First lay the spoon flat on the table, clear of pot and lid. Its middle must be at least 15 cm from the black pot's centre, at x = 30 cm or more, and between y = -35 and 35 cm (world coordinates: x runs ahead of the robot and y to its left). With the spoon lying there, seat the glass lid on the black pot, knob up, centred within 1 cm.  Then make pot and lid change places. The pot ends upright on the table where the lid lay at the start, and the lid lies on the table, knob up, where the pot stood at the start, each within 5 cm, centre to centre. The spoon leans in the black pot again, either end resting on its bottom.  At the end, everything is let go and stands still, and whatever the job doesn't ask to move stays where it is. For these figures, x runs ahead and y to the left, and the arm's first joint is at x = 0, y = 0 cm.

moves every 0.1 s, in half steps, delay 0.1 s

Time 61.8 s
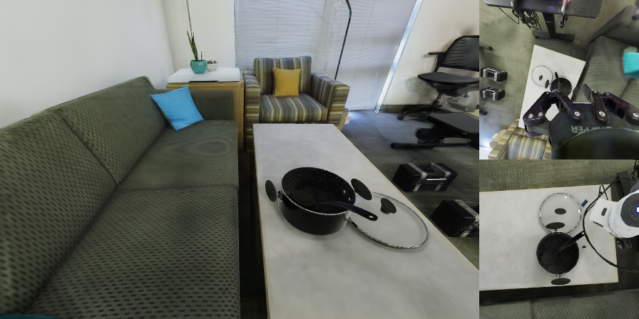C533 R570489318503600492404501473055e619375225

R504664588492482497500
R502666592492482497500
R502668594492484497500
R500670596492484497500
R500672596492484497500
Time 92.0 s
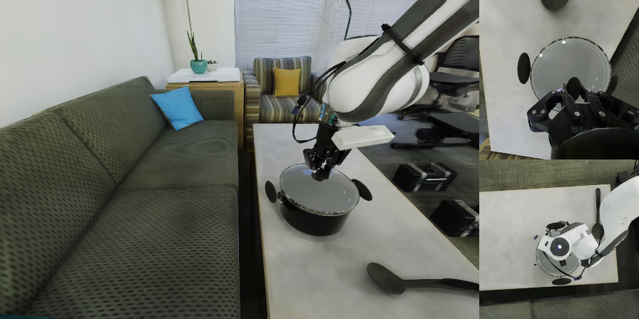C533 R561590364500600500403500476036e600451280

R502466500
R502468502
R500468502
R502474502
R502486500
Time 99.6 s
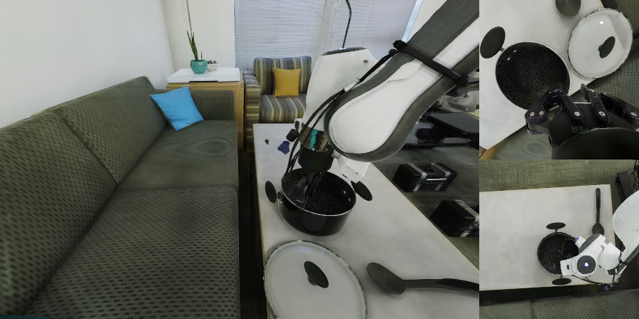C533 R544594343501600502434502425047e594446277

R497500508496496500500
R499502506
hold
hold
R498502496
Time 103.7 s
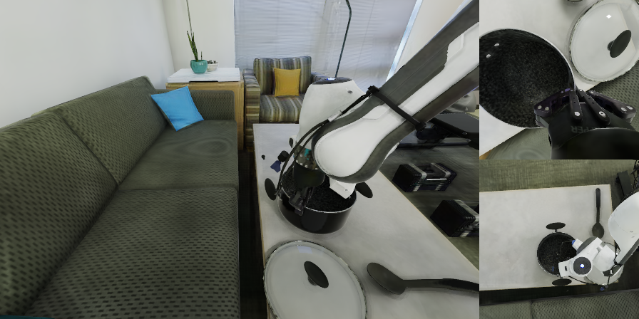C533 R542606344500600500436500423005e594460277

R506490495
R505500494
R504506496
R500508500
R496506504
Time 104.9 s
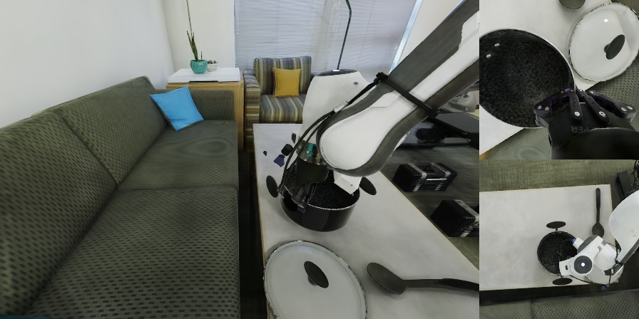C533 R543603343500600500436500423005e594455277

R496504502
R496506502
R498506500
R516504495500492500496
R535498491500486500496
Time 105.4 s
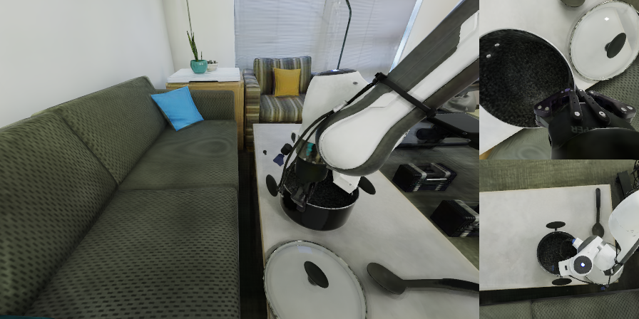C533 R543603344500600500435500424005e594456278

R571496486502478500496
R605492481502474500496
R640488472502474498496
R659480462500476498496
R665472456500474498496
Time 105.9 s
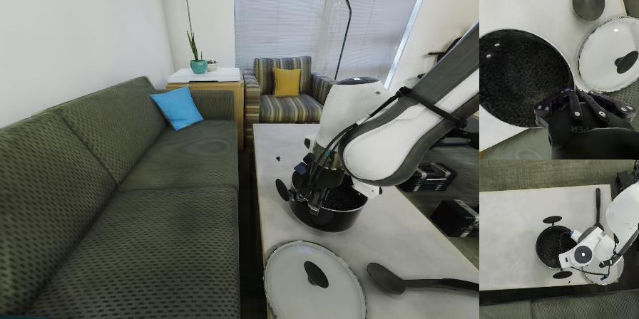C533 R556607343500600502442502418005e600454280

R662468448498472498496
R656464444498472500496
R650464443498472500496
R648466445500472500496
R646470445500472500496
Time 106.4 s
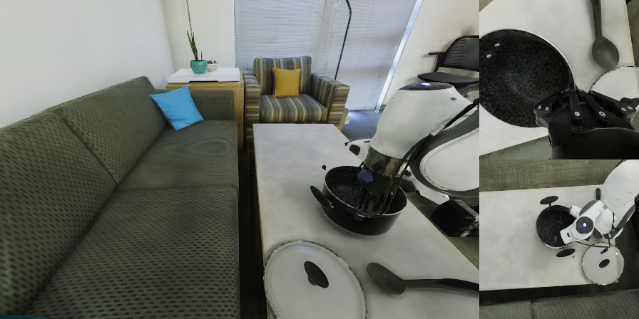C533 R586608339502600502453503412005e613448284

R634476448500470502496
R620482451500470502496
R591488458500472504496
R565492464502472504496
R534496473502478504496
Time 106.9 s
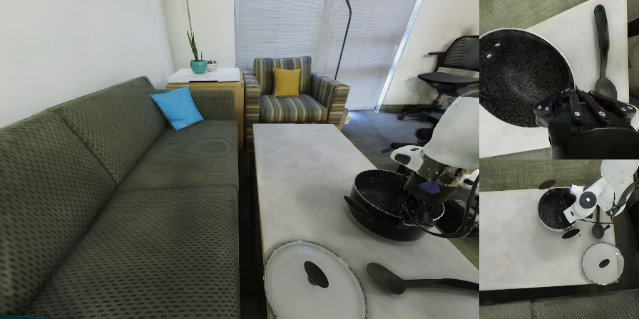C533 R611610333503600503465504406005e625445285

R516502475500484504496
R502500478498490504496
R500500478498492504496
R500500478498492504496
R500500478498492504496
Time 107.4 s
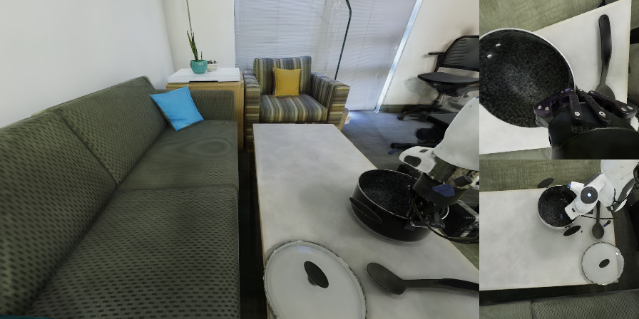C533 R614610333503600504470505405005e627445286

R500500478498492504540
R500498478498492504540
R498498476498494504539
R498500476498498504529
R496498480498500502520
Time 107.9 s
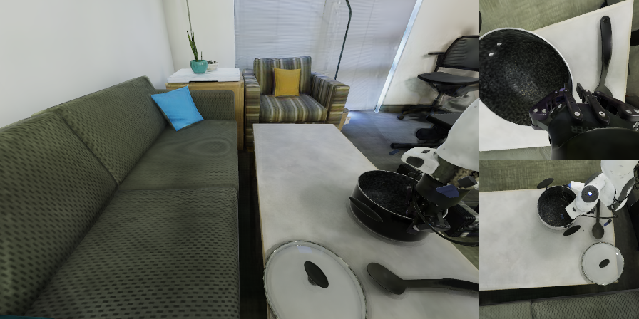C533 R614610332502600504473505404031e627445286

R497496488498500500511
R498494496
R498494502
R498496502
hold
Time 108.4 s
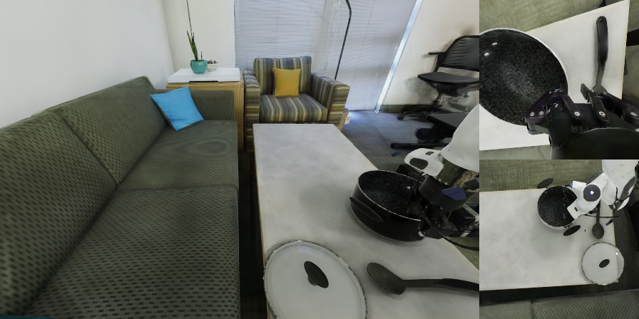C533 R614609330501600504473504404047e628445286

hold
R502504498
R502504498
hold
hold
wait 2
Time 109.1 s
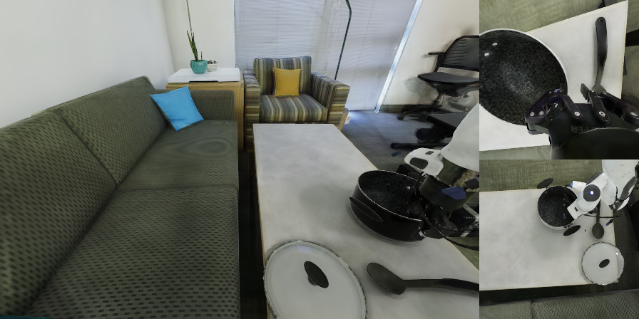C533 R614609330501600503473504404047e628444285

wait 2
R500476504
R500450504
R498434502505522508500
R498424496507544515500
R470434482510554519520
R445448469510552519520
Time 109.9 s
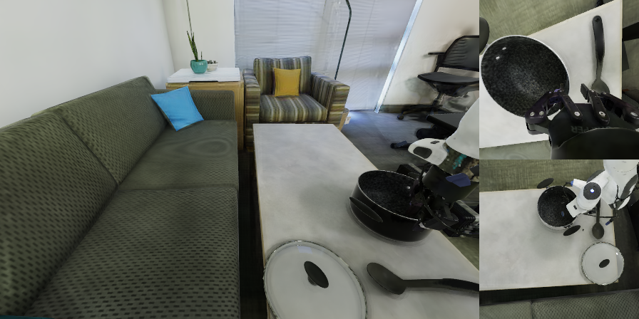C533 R613602332499600506463505407048e627439285

R397470451508544517517
R362486440507538513507
R338498436507538511500
R334506438509538509500
R336510442511540511500
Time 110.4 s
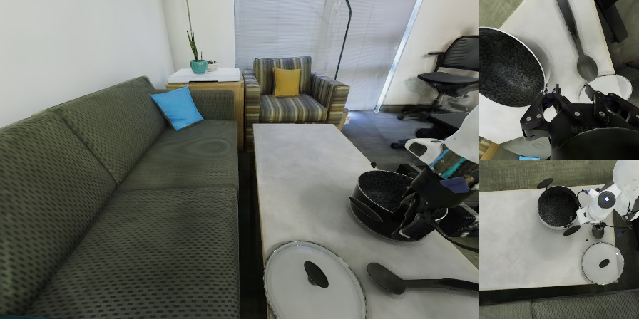C533 R591599322490599510441503419067e614435282

R343516447511542511500
R349522451511542511500
R354526454511542511500
R367526465513538511500
R378528476513534511500
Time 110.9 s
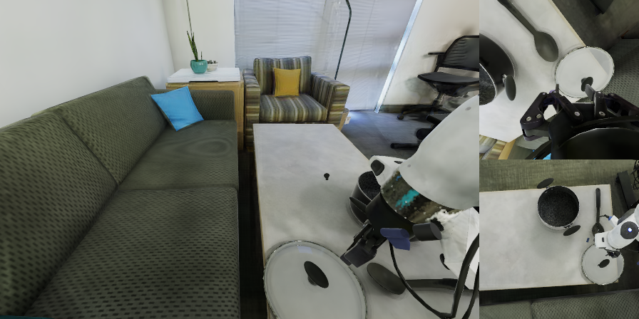C533 R558600309487598516424501435067e586438271

R411526492511528509500
R438524503511522507500
R473520518510516505500
R494516527508512503500
R507514530508508503500
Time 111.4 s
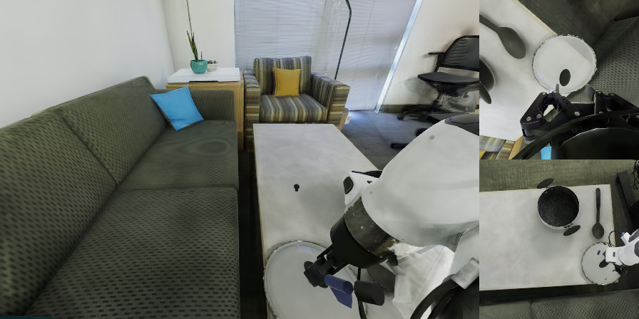C533 R541602302486597520417499445067e573442262

R510512527508506501500
R508512523506506501500
R506512522506506501500
R504510518506504501500
R501508512
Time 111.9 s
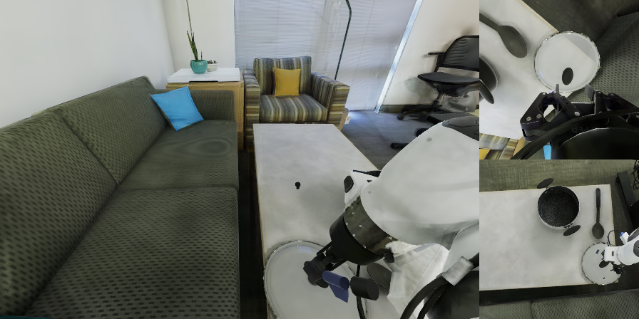C533 R542603305486597522415500447067e573443262

R498506504
R498502500
hold
R498496500
R500496500
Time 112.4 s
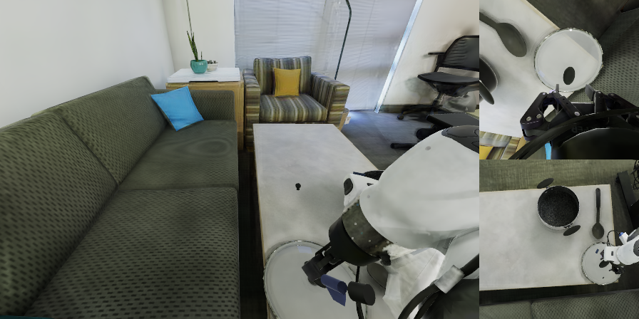C533 R542604306486596524415500447067e572446261

R502496500
R504496500
R504496498
R502496498
R502496498
R502496498
R502520498498504500500
R502544498
R502572498498506500500
R498596500
R496592502
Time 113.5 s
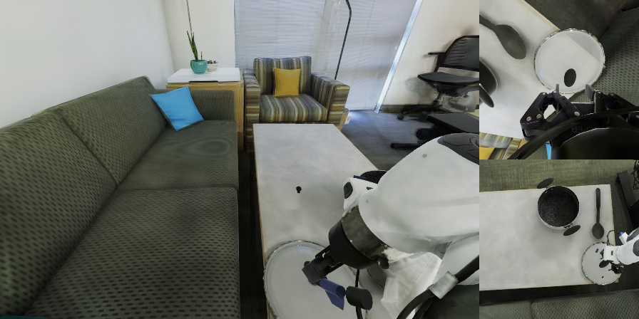C533 R543609305487596524414500449067e572449261

R492582503
R490556505
R489534507
R489518507500502502460
R490510505500502502460
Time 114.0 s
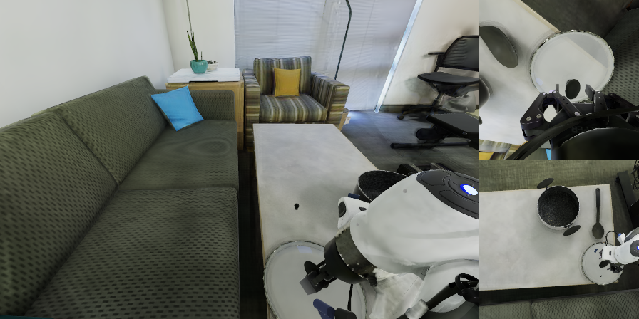C533 R543617305487596524414500450065e572458261

R494508501500502500460
R498508496500500500460
R499506494498500500460
R501504494498500500465
R501484494498500500465
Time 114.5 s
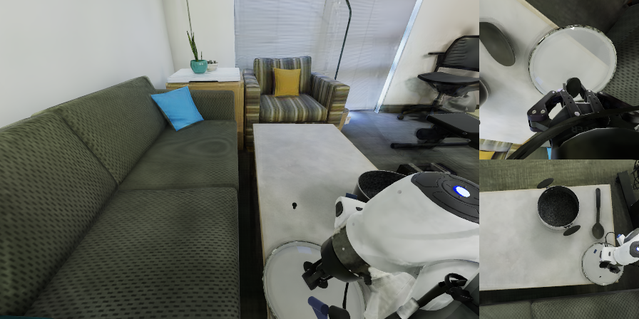C533 R542618306486596524413500450036e572459261

R501464494498500500465
R501464494
R501464494
R501464494
R501464494
R502466496
R504470500
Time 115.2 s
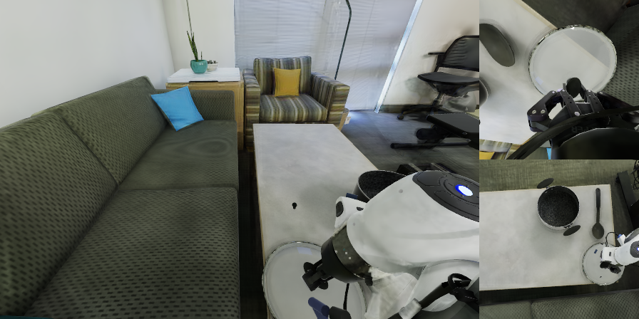C533 R541617306486596524413500450036e572458261

R504478502
R506488499
R506498499
R504504500
R500508500
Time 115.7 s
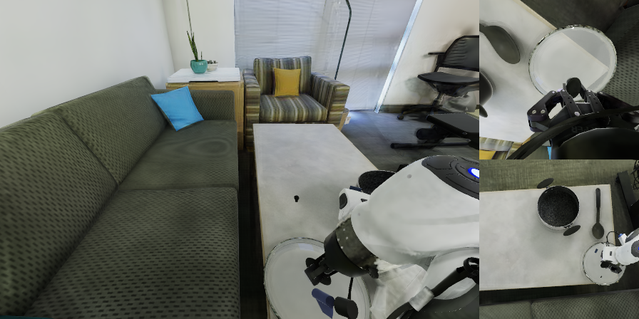C533 R542613306486596524413500451036e572454261

R496508502
R494506503
R494506503
R494506505
R496506504
R497506506
R497506506
R498506504
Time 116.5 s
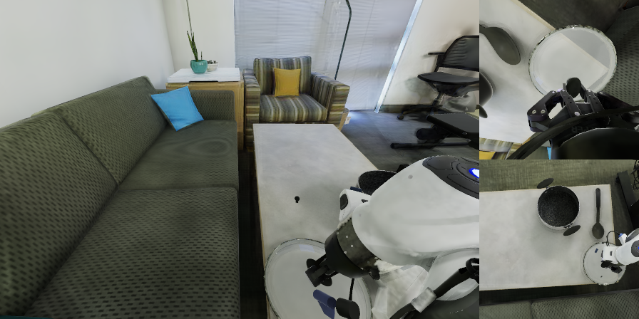C533 R542613305486596523413500451036e572454262

R498506502
R500506502
R500504500
hold
R502488518
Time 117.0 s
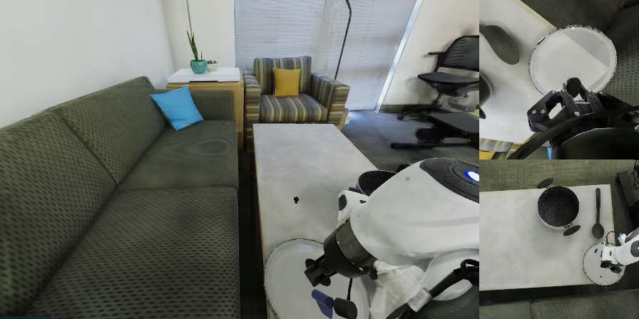C533 R542614306486596523413500451036e572455262

R503476536502502500490
R509468576502504500490
R515460607500506498490
R520458637
R521458655500504498490
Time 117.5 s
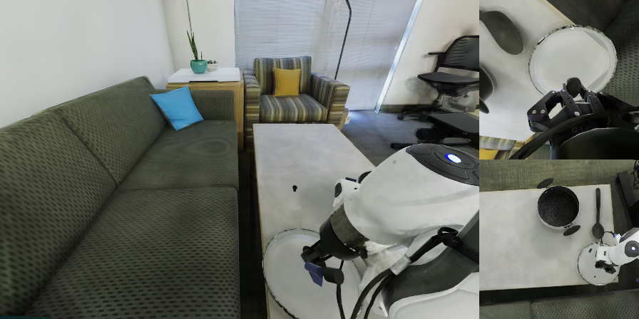C533 R543612315486596525412499453036e575455265

R520462661
R518468661500504498490
R513478655
R505486654500504500490
R500506637500504500490
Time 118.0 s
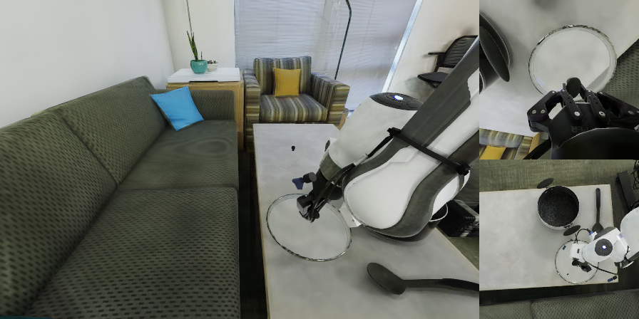C533 R548605346489596525410501456036e586455273

R494522621502506502490
R495546577
R493562541
R511572511
R526570498
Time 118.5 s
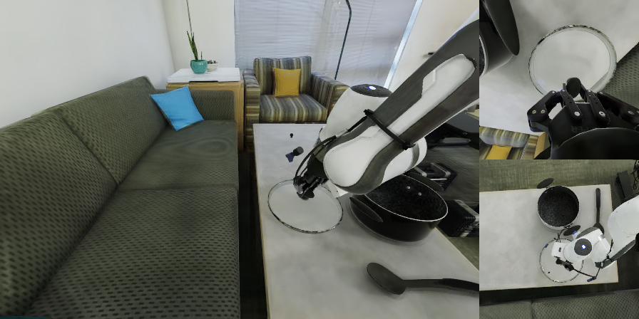C533 R552608363490596525409501459036e592465276

R536558497
R538544501
R527528506
R515516507
R500508504
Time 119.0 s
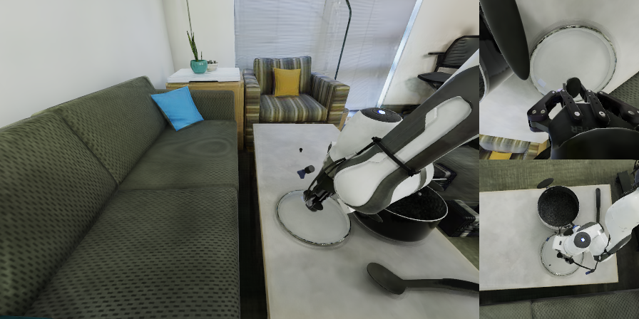C533 R560618361490596524409501460036e597473276

R492506501
R490506499
R488506499
R488504499502496502531
R488504499502496502531
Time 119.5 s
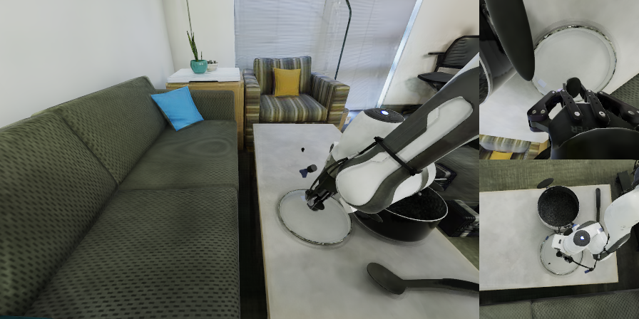C533 R561618362490596525409501460036e598473276

R490504499502498502531
R495506494500500500522
R501510492498500500513
R503510492
R503508494
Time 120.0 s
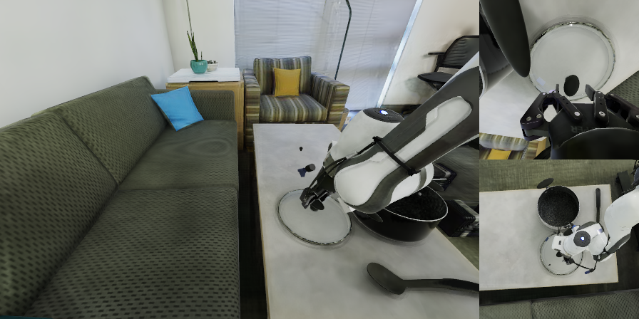C533 R560618362489596525409500458067e598474276

R502504498
hold
hold
hold
hold
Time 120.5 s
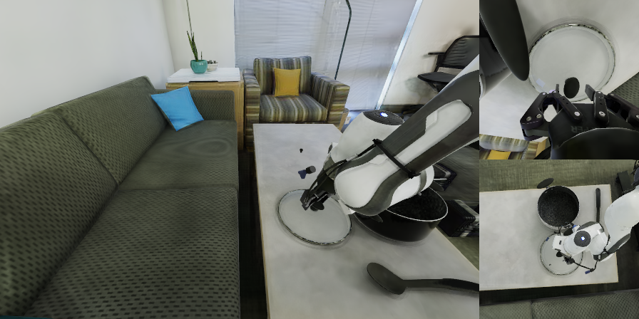C533 R560618362489596525409500458067e598474276

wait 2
R500476498
R500452498
R500414498500482500500
R503382492500464500500
R520372474498446500488
R538372455496436498488
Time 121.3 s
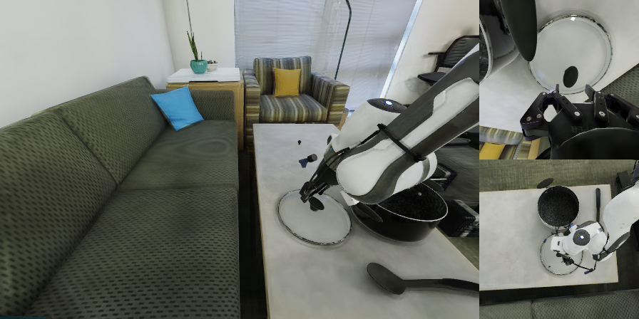C533 R558610365485595527414501449065e601468279

R573396415494440499492
R600420379494446499500
R619450349494450499500
R628468330496454498500
R629476326496454498500
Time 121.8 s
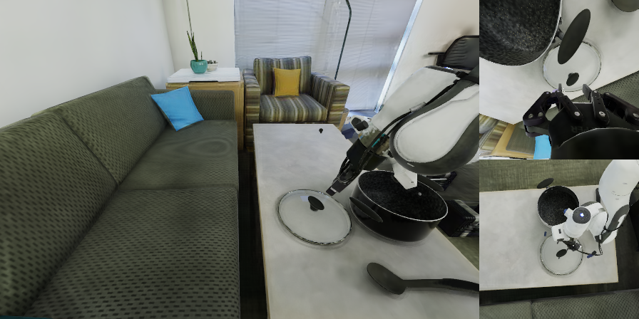C533 R572598356477595520437501423055e620449285

R630476328496456500500
R628474334496456500500
R627472342496456500500
R627472346496456500500
R625474349498456500500
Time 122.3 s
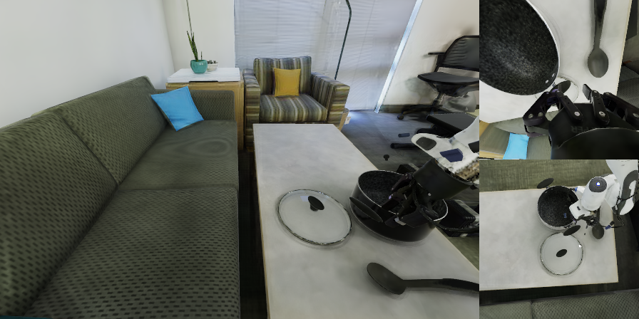C533 R597599330472595512461501408055e644443284

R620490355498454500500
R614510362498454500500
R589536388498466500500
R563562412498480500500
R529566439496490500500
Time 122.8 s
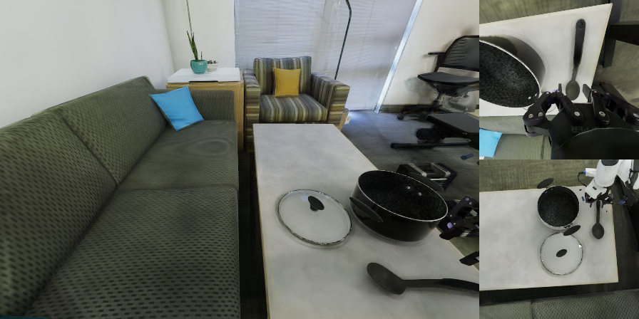C533 R619602309469595505487501401055e665443278

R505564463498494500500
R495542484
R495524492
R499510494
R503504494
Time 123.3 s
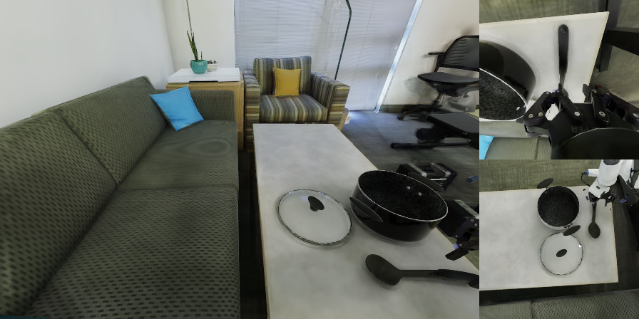C533 R621611304468595503490500401055e668451277

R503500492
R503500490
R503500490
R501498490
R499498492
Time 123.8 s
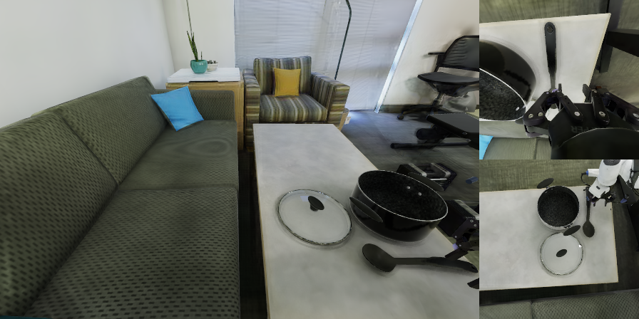C533 R621611304469595503491501400055e667451277

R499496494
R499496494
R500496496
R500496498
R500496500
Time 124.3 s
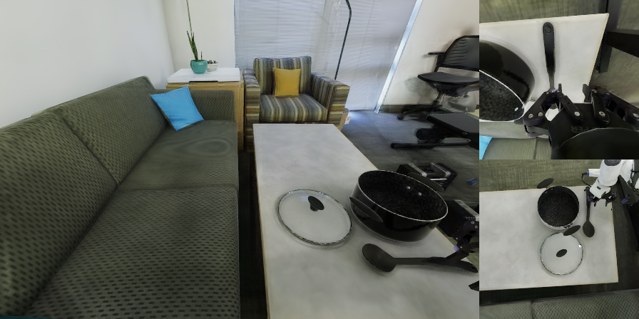C533 R621611303469595503491500400055e666451277

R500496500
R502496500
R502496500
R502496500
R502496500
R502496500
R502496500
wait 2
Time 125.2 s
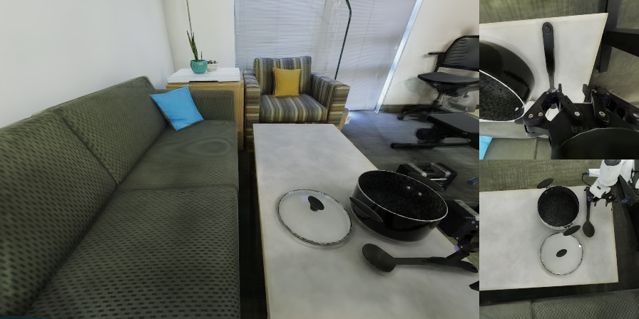C533 R621611303469595503490500400055e667451277

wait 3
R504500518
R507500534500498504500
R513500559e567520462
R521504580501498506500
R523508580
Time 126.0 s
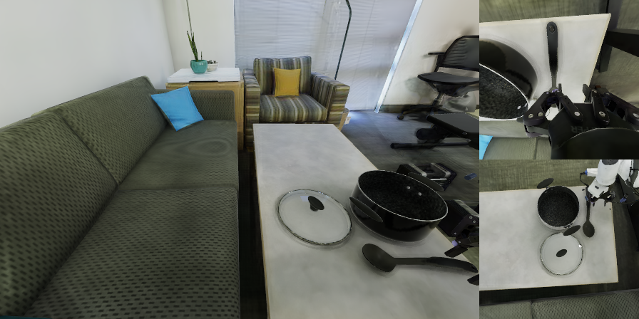C533 R622609306468595502492500400055e670450275

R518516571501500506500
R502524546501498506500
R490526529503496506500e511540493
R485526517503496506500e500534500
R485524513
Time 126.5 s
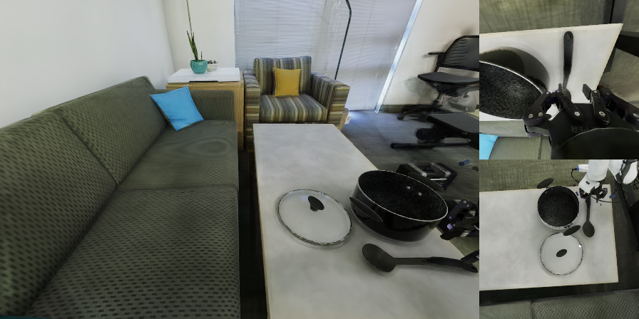C533 R627608315468595502491499400055e679452270

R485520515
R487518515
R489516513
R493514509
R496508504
